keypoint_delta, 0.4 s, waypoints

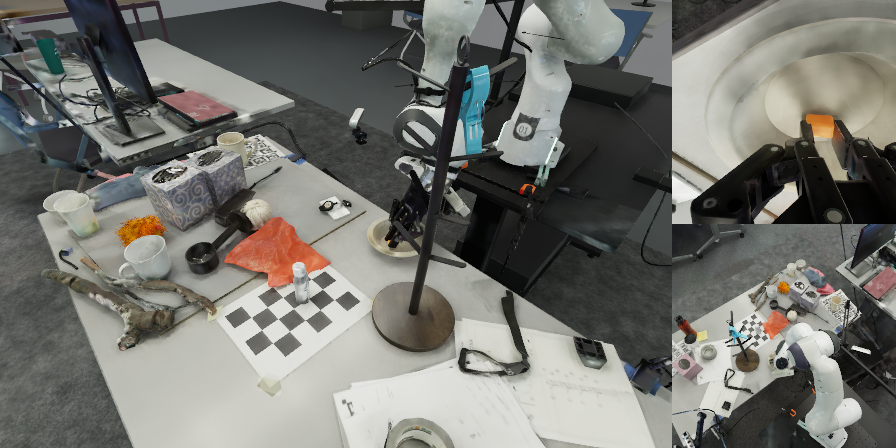R 141 636 709, -41 91 -10, 23 0 -97, 20. Camera 657, 0 64 77, 100 0 0

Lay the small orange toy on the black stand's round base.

R504453493506501481496501521
